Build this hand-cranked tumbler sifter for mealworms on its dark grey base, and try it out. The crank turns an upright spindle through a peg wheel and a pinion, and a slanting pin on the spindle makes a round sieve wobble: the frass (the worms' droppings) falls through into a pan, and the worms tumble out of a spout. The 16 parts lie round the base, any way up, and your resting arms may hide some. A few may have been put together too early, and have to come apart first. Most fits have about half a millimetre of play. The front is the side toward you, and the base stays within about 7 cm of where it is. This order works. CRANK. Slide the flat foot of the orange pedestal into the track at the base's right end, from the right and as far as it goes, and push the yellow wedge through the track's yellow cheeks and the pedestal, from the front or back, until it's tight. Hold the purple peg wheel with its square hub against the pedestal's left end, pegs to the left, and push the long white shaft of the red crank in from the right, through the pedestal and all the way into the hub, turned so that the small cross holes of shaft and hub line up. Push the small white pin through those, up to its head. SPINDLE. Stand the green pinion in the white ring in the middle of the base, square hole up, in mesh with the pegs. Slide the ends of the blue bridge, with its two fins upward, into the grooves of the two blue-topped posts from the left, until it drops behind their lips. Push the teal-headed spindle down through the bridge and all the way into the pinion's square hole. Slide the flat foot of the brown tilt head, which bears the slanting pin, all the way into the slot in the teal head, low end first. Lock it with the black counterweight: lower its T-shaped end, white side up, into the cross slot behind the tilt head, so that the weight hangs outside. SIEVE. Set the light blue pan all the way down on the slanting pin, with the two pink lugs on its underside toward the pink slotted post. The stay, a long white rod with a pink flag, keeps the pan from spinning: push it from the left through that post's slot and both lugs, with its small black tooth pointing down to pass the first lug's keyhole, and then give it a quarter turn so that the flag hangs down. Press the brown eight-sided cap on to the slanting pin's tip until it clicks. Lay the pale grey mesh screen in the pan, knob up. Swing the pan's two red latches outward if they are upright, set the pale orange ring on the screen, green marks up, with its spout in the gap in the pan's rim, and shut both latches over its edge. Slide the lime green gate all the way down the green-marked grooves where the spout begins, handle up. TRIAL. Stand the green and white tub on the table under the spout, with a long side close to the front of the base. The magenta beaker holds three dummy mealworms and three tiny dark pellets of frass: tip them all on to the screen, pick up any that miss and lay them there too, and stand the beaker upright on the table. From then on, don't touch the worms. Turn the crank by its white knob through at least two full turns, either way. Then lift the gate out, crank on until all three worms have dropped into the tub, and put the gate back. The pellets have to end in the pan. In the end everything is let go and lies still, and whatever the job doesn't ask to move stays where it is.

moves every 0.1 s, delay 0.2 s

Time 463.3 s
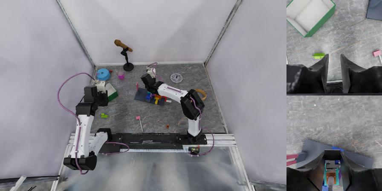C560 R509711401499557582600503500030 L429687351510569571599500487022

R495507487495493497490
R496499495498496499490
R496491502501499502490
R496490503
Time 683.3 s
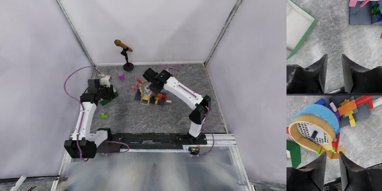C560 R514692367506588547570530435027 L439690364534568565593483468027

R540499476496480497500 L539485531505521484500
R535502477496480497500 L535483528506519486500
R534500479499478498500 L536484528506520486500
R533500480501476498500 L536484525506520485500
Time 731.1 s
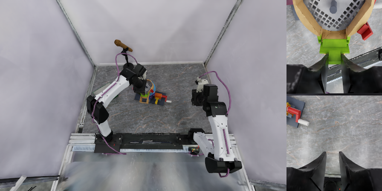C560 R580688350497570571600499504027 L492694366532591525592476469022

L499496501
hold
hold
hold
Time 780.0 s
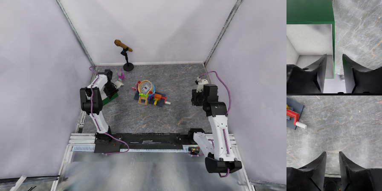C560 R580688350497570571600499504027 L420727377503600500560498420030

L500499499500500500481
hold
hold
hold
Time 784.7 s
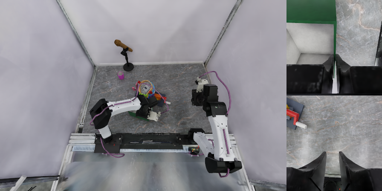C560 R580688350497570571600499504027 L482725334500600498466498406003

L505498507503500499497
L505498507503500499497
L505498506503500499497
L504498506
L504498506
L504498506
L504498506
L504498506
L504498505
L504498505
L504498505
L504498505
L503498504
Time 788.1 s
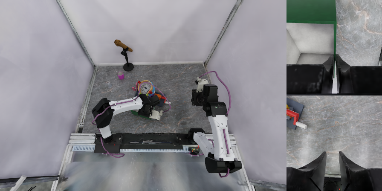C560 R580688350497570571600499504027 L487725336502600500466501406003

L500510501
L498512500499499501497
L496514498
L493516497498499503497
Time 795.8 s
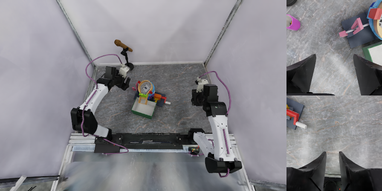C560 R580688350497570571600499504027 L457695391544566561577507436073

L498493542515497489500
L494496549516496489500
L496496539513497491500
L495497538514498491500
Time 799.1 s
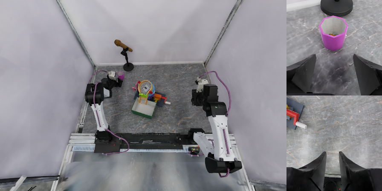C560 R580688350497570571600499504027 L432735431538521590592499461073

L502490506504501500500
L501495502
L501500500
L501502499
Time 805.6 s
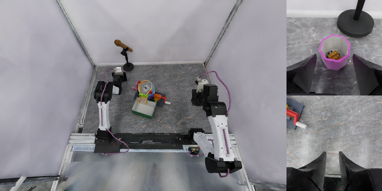C560 R580688350497570571600499504027 L437734445499516599600501501072

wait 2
L501499503500504501500
L502499506500507502500
L504499507500509502500
L503498510500510501500
L503497513501512501500
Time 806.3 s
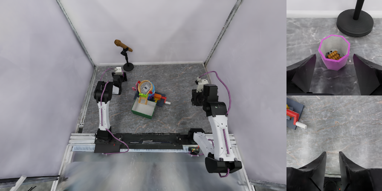C560 R580688350497570571600499504027 L437735445501516599600502499073

L503496514501511500500
L503498511501508499500
L504503507500505498500
L505507505499504498500
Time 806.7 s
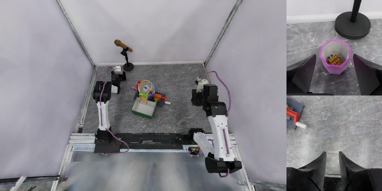C560 R580688350497570571600499504027 L436733447508515599600503492073

L504507505499503498500
L504507505499503499500
L502506504
L501504502
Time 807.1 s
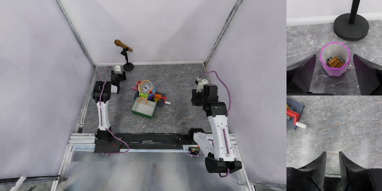C560 R580688350497570571600499504027 L437733448510515598599503489073

hold
L499498501
L499498501
hold
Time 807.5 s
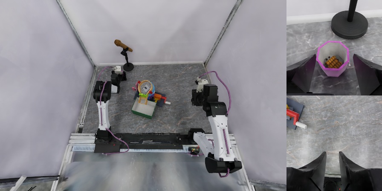C560 R580688350497570571600499504027 L438734448512516598599502487073

hold
hold
L499500500500499499460
L499500500500499499460
L499500500500499500460
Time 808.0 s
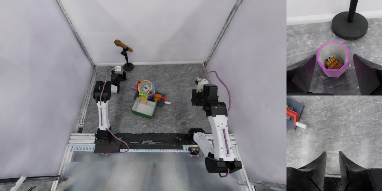C560 R580688350497570571600499504027 L438734448512516598599502487068

L499500500500499500460
L499500500500500500460
L499500500500500500460
hold
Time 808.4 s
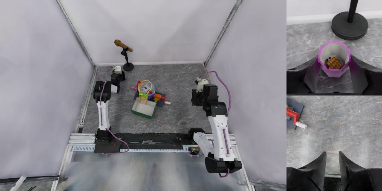C560 R580688350497570571600499504027 L438734448512516598599501488053

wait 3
L501492500
L502485499501500499490
L505481495499499498490
L508477491498498497490
L512464487497498496490
L516451484497498495490
L524440479498499495490
L532435476498499494490
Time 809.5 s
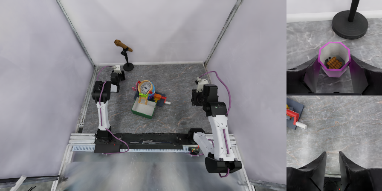C560 R580688350497570571600499504027 L437732447511520597599498489053

L538441470496500494490
L539450466494500494490
L539455463493500494490
L538456462493500494490
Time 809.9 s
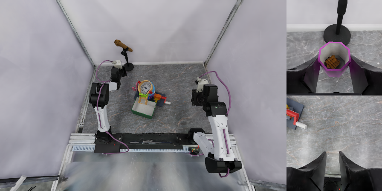C560 R580688350497570571600499504027 L446713443512519597599493489053

L537456460493500494490
L537454459494500494490
L537454457495500495490
L536454456496500495490
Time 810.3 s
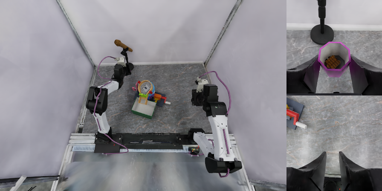C560 R580688350497570571600499504027 L458700434515524596598486488053

L533456457497501495490
L528458459497501495490
L521464465498500496490
L520467465498500497490
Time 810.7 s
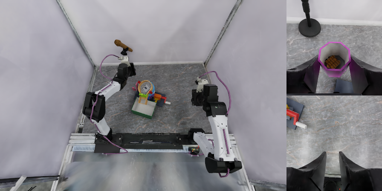C560 R580688350497570571600499504027 L469690422519530594597482486053

L521468463498500497490
L520469463498501497490
L521467461499501496490
L519466460499501496490
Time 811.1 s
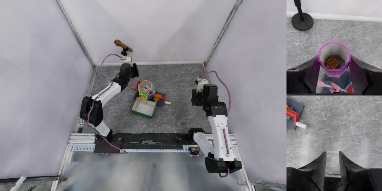C560 R580688350497570571600499504027 L476685413522534592597479485053

L517469462500500497490
L518471460499501497490
L517472458499501497490
L514475461499501497490
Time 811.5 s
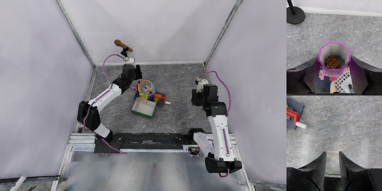C560 R580688350497570571600499504027 L483679403525536590595476483053

L515476458499501497490
L516478457498500497490
L513481461499500497490
L514485461498500496490
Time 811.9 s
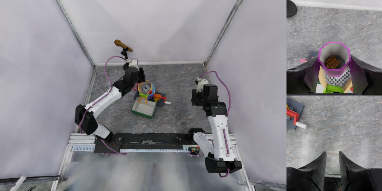C560 R580688350497570571600499504027 L490675392529539588594473481053

L511489465497500496490
L509490469497499496490
L509494474495500496490
L508496480495500496490
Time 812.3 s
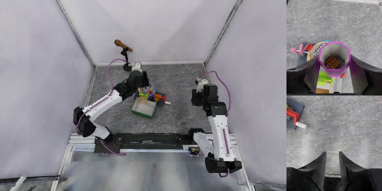C560 R580688350497570571600499504027 L496674381532542585593470479053

L506497484495500495490
L507498485495501496490
L508499486495502496490
L507501488492502494490
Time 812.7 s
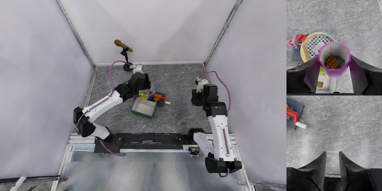C560 R580688350497570571600499504027 L498675377533546582592467481053

L506503491488501492490
L505504493488501493490
L504505494487501492490
L502507494485501492490
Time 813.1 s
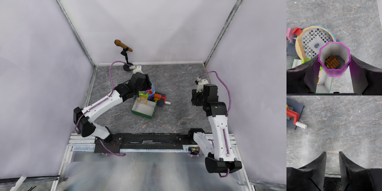C560 R580688350497570571600499504027 L500675374536550578590460484053

L502506493486502493490
L503504494488502494490
L503503493493503496490
L503502493496503499490
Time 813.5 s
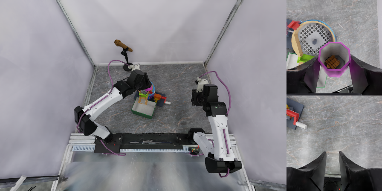C560 R580688350497570571600499504027 L500677375539557572588453490053

L502500494498503500490
L501500495
L501499496
L501498497
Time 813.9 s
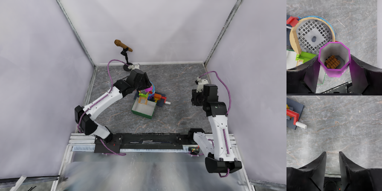C560 R580688350497570571600499504027 L500678374541560569587451492053

L501498498
L501498499
L501498499
hold
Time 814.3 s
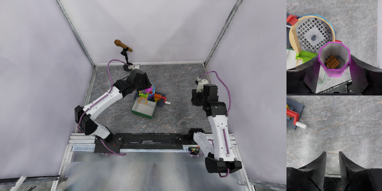C560 R580688350497570571600499504027 L500678373541560568587451491053

hold
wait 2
L499500500496500497490
L499501500491500495490
L499503499485501491490
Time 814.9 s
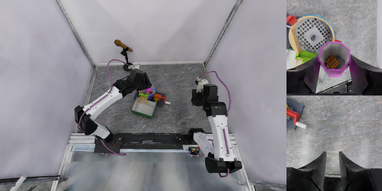C560 R580688350497570571600499504027 L500677373542560568586451491053

L499506499481500489490
L500511497477501488490
L502513495475501488490
L503512494475502487490
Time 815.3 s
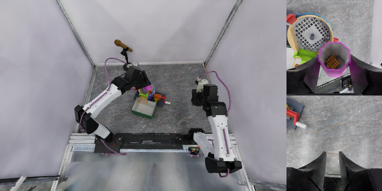C560 R580688350497570571600499504027 L499677375546564562583444496053

L503512494474502486490
L503512493474502485490
L504512493474502485490
L504511493476502486490
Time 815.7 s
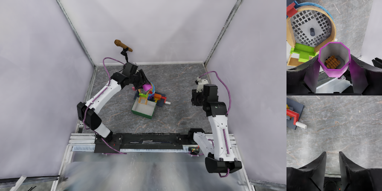C560 R580688350497570571600499504027 L498680376553570547576436509053

L504509493478502487490
L504505493481502488490
L504503493483502490490
L503502494485502491490
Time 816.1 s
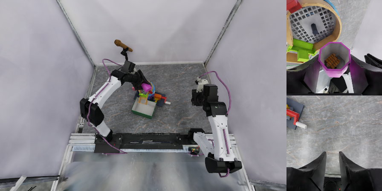C560 R580688350497570571600499504027 L498683377561572533569431523053

L503502494485502491490
L502503495485501491490
L501504495485501492490
L501504495485501492490
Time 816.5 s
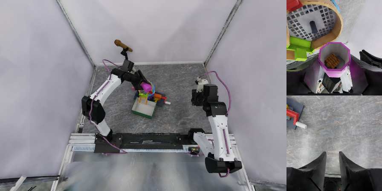C560 R580688350497570571600499504027 L498684377567571524564429530053

L501503495485501492490
L501503495485501492490
L501503495484501492490
L501503494484501491490
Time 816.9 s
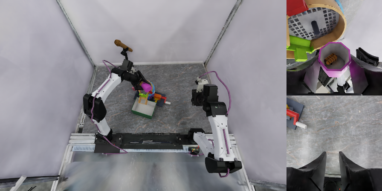C560 R580688350497570571600499504027 L498685377570569518560429537053

L500503494484501491490
L500502494484501491490
L500502494484501492490
L500502494484501492490
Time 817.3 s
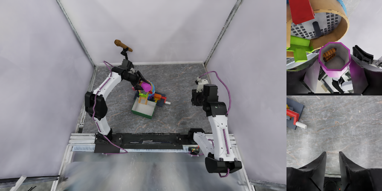C560 R580688350497570571600499504027 L497686378574566511556430543053

L501501494485501492490
L500500493485501491490
L500500494484501491490
L499504493482501491490
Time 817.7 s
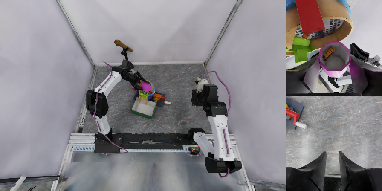C560 R580688350497570571600499504027 L497688379577563505553431550053

L499508493481501491490
L499507492483501493490
L499507491483501493490
L499507490483501493490
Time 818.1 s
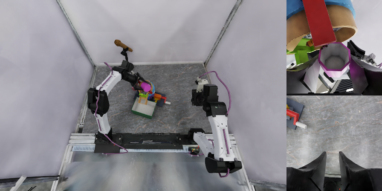C560 R580688350497570571600499504027 L497690380581559499549433556053

L499507490483501493490
L499502493486501494490
L500497495490500494490
L500494494492500495490
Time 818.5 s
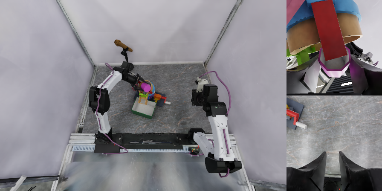C560 R580688350497570571600499504027 L497692380583556495547436560053

L500493495493500495490
L500494495493500496490
L500494495494500496490
L499495495494500496490
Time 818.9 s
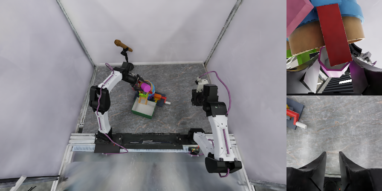C560 R580688350497570571600499504027 L497692379583555493547437562053

L499495495493500496490
L499496495494500497490
L499498495495500498490
L500500496496500499490
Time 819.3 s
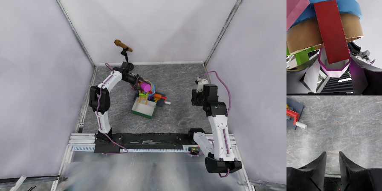C560 R580688350497570571600499504027 L497691379585553492545437563053

L500502497
L500503498
L500504499
L500504499
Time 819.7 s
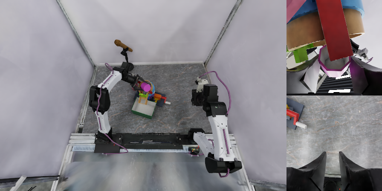C560 R580688350497570571600499504027 L497690379586551491544438565053

L499504499
L499504499
L500504499
L500503499
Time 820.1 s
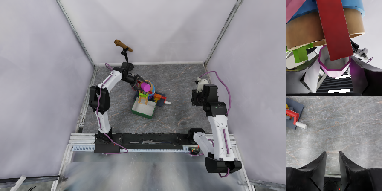C560 R580688350497570571600499504027 L497690379586551490544439566053

L500502500
hold
hold
L502497499505501502490
